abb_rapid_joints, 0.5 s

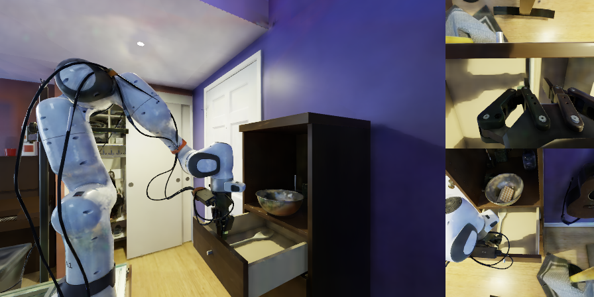R joints -4 -15 1 -152 0 137 -5, 407 -22 166, 1 0 -100, -5 100 0, 30. Camera 110 -629 493, 44 90 0, 90 -44 0
MoveAbsJ [-4.4,-14.7,1.4,-152.2,0.3,137.4,-5.3], vmax, fine, tool0;
g_MoveTo 30.4;

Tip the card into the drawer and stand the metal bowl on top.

MoveAbsJ [-2.4,-23.0,0.8,-138.5,-4.7,119.5,-17.7], vmax, fine, tool0;
g_MoveTo 30.0;
